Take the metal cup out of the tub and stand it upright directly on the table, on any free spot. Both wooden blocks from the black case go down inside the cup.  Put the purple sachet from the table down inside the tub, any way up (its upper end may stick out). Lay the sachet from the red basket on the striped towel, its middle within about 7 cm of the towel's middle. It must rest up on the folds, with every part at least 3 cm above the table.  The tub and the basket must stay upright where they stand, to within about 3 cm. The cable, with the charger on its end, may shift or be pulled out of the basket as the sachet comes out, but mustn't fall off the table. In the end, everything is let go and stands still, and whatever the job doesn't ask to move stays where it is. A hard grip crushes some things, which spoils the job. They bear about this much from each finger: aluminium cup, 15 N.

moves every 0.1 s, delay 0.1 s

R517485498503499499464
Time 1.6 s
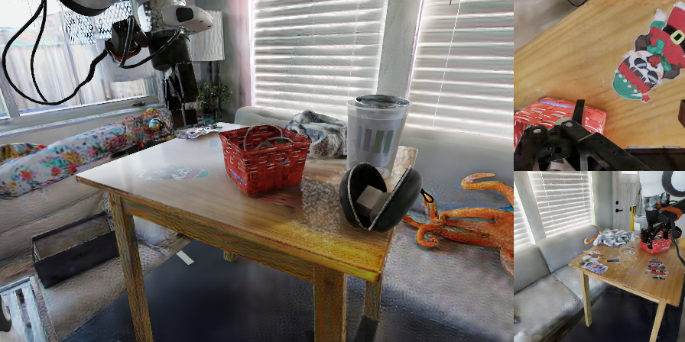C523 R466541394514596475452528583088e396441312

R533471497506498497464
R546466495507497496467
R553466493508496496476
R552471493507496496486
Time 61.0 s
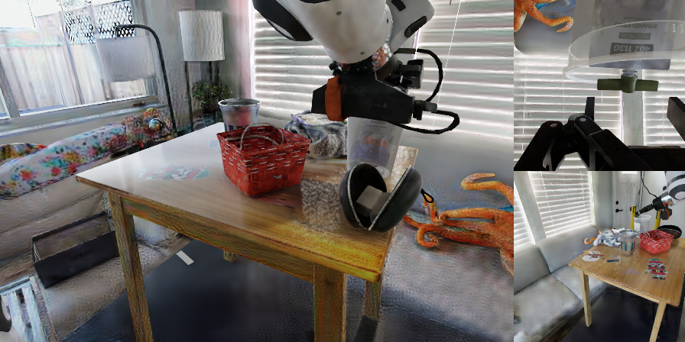C523 R563522400551545573417503556071e430444326

R486481475489487498500
R484489473487484499500
R482495472486481499500
R482498472485481499500
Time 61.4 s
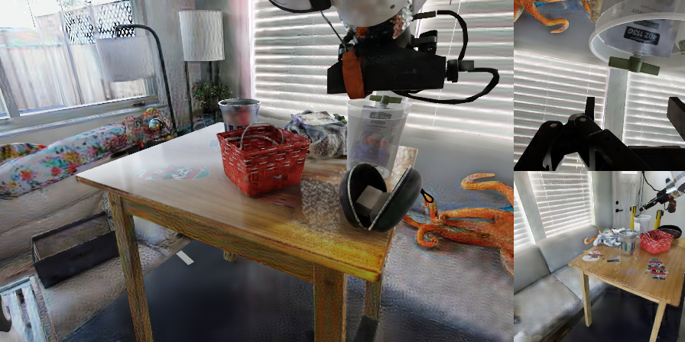C523 R561517393543554573410515542071e428443321

R482499472485480499500
R484498474484481499500
R486497475484481499500
R488496476484481498500
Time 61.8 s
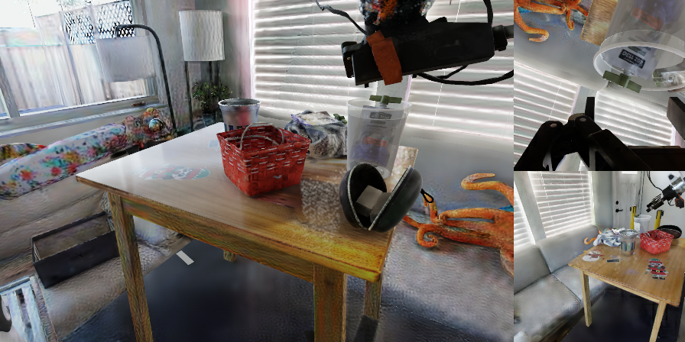C523 R557518385530565570405524518071e427442318

R490497476484481498500
R491498475483480497500
R491500473482479496500
R491503471482479496500
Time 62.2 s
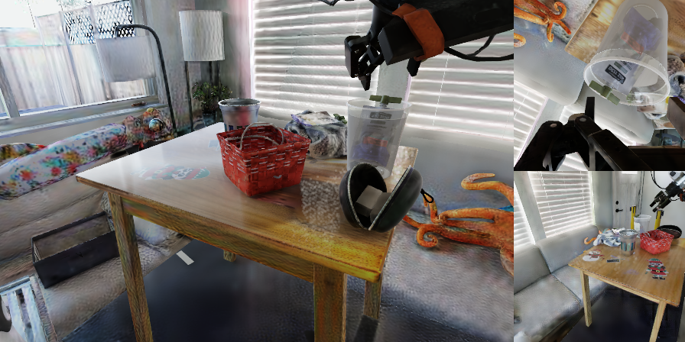C523 R554517378519576563404529494071e427442316

R491508466482479496500
R490512462482479496500
R490517459481479496500
R489520458481479496500
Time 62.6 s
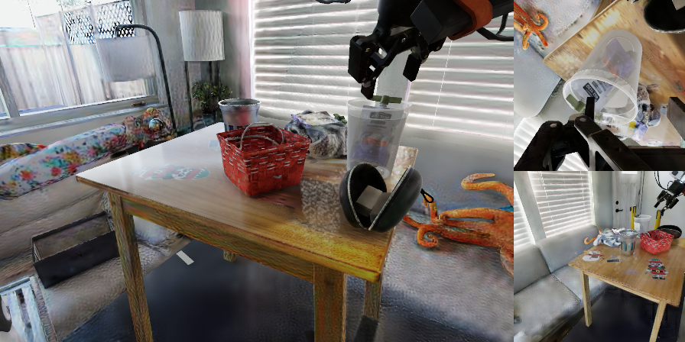C523 R551521368511585551410531468071e427442316

R488522459481479496500
R488523459482479497500
R488526463482480497500
R488527467483481497500
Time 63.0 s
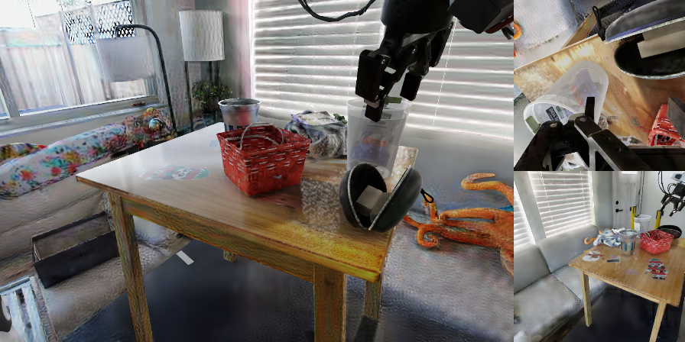C523 R548527357506593536421527445071e427442315

R490522476487485498500
R492520482488486498500
R494518487488487497500
R495517490489487497500
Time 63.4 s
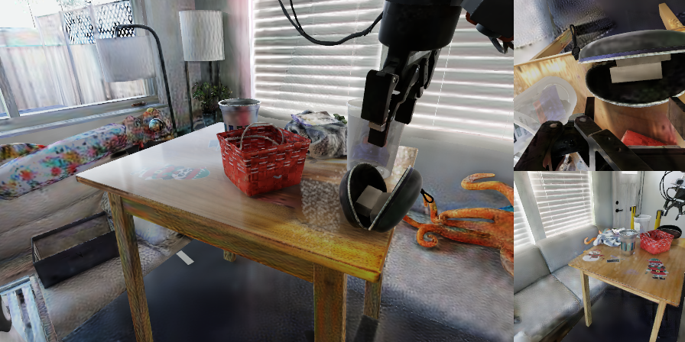C523 R546533350504597524432520430071e428442316

R496513495492491498500
R498512498493492497500
R499511498494493497500
R499511499493493497500
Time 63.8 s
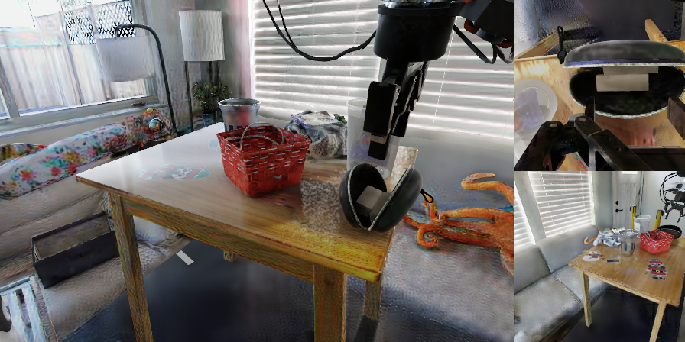C523 R545537348503599517439515422071e428443317

R499511499493493497500
R500512499493493497500
R500511500494494497500
R500508500496496498500
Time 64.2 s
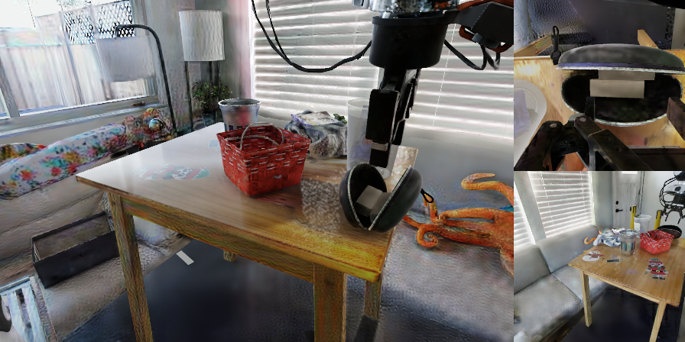C523 R545540348504599510445511417071e429443318

R500505500498497498500
R500502500
hold
hold
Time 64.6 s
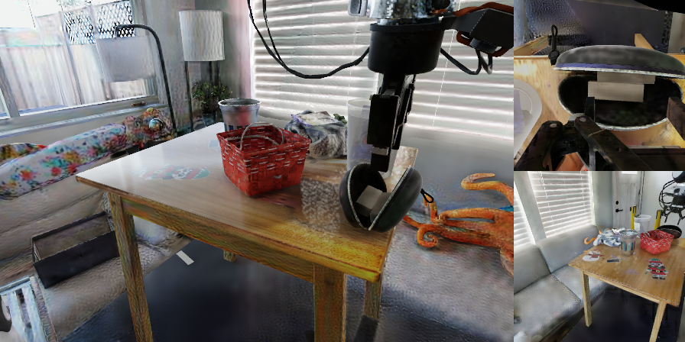C523 R545540348504599509447510416071e429443318

hold
hold
hold
R498500500
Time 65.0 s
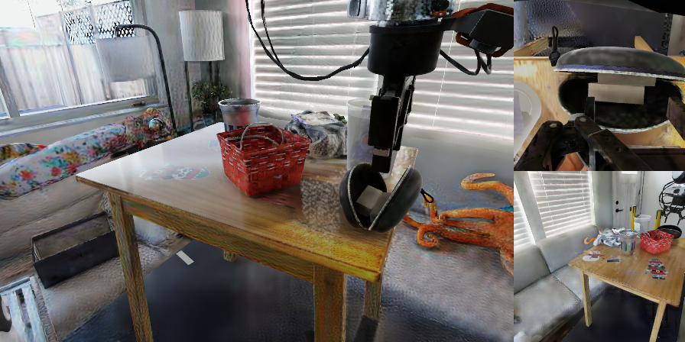C523 R545541348505600509448510415071e429443318

R498499499
R498498499
R498498499
R499498499
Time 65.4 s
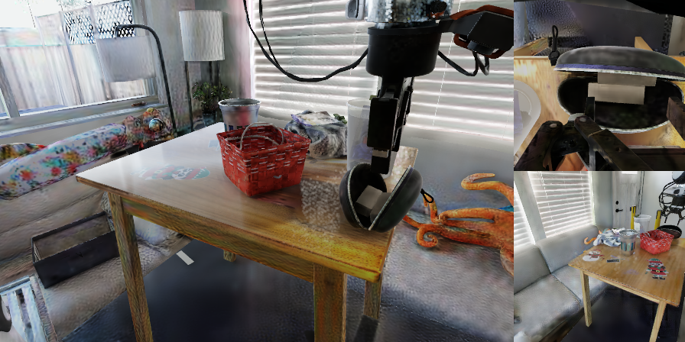C523 R545541348506599509448510415071e429443318

hold
hold
hold
hold
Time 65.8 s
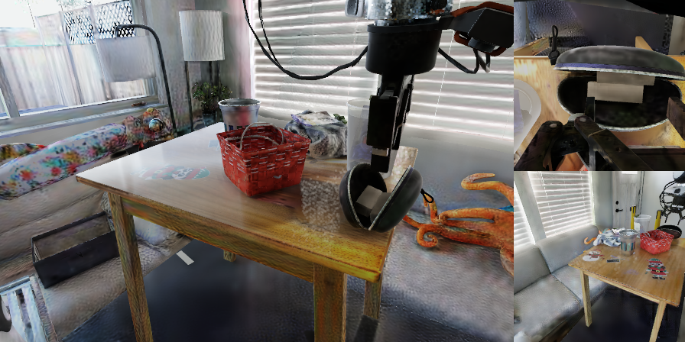C523 R545541348506599509448511415071e428443317

hold
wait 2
R501510501500501500517
R501519503500501500517
R501527504500502500514
